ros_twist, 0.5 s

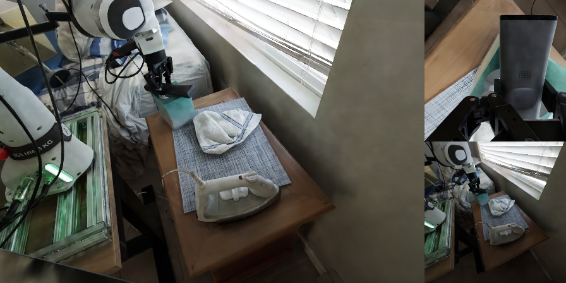R 339 199 149, 0 0 -100, 72 69 0, 48. Camera 295 -503 582, 17 65 -75, 91 -38 -13

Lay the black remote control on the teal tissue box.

twist: {linear: {x: 0.000, y: -0.001, z: -0.002}, angular: {x: -0.01, y: -0.01, z: 0.00}}
gripper: {position: 0.008}
